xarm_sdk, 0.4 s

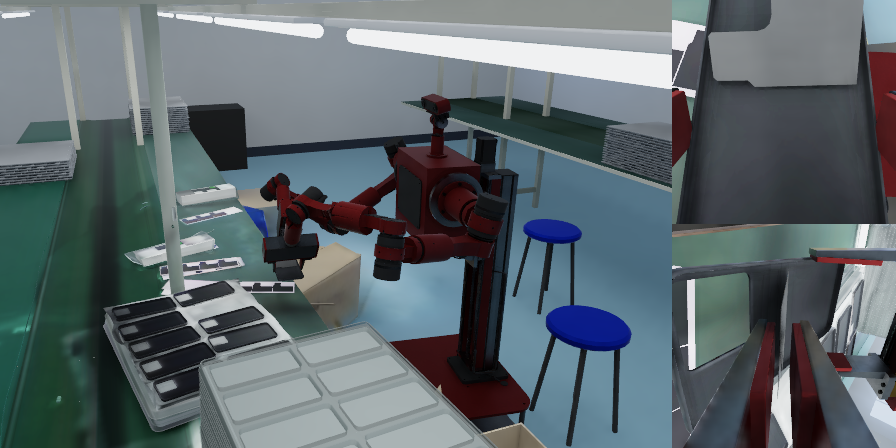R 558 81 132, 7 82 -56, -4 57 82, 6. L 568 163 112, 2 -61 -79, -100 -3 0, 79. Base. Camera 770 1837 862, -20 -92 -34, -98 21 0
right.set_servo_cartesian([558.3, 81.4, 132.2, 124.4, 3.9, 178.0])
right.set_gripper_position(59)
left.set_servo_cartesian([568.1, 163.1, 111.7, 179.8, -37.7, -88.3])
left.set_gripper_position(727)
base.move(0.0, 0.0, 0.0)

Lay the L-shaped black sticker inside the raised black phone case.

right.set_servo_cartesian([558.2, 81.4, 132.0, 124.3, 3.9, 178.1])
right.set_gripper_position(182)
left.set_gripper_position(589)
base.move(-0.2, 0.0, 0.0)
